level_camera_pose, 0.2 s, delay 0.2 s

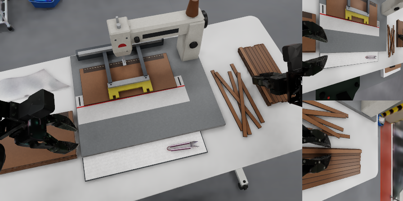R 397 809 529, -18 73 66, 96 0 27, 23. L -215 697 252, 52 84 12, 23 0 -97, 40. Camera 834, 0 88 47, 100 0 0
R599702382482573566596500527023 L446674313552584512523500403040

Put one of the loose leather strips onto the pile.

R593696373490578562599501515024
